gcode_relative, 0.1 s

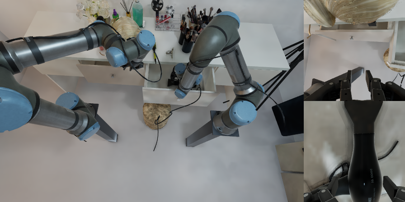R 396 -251 -214, 18 -28 -94, 97 -11 22, 88. L 230 168 206, 20 37 -91, 12 -93 -35, 32. Camera -277 11 935, 39 1 -92, 6 -100 2

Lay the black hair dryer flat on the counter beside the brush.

T1 G91 G1 X2.2 Y2.5 Z-2.3 A-0.2 B0.5 C0.2 S87.6
T2 G91 G1 X0.0 Y0.0 Z0.0 A0.0 B0.0 C0.0 S32.2
